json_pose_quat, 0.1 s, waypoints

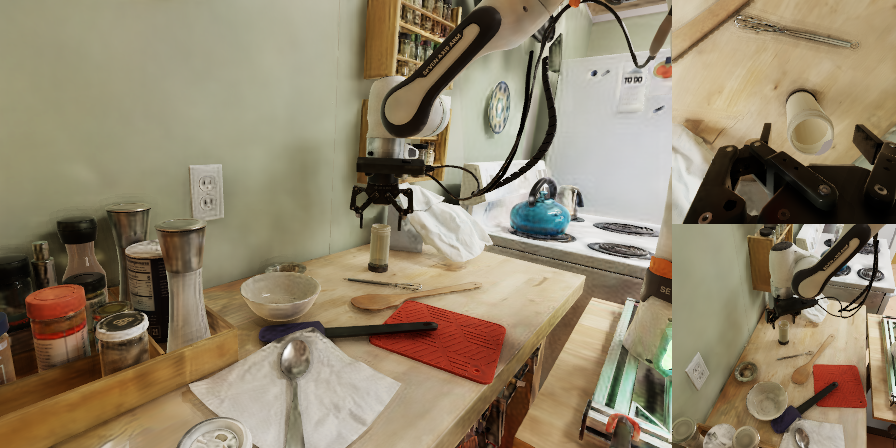R 549 69 104, -1 0 -100, 82 58 -1, 88. Camera 54 763 317, 66 -71 -23, -73 -69 4
{"arm": {"position": [0.549, 0.069, 0.104], "rotation": [0.004, -0.460, -0.888, 0.002], "gripper": 0.088}}

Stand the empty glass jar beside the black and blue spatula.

{"arm": {"position": [0.548, 0.067, 0.083], "rotation": [0.002, -0.461, -0.887, 0.002]}}
